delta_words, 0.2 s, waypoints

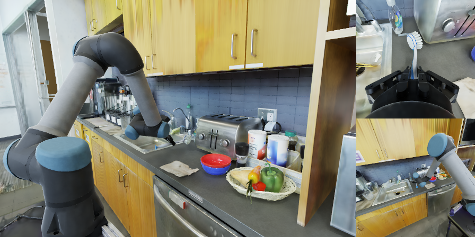R -46 355 1070, 57 76 30, 47 0 -88, 15. Camera 416, 0 19 98, 100 2 0

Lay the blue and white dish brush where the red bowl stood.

R left 30 down 9 near 34 tipaway 0 close 15
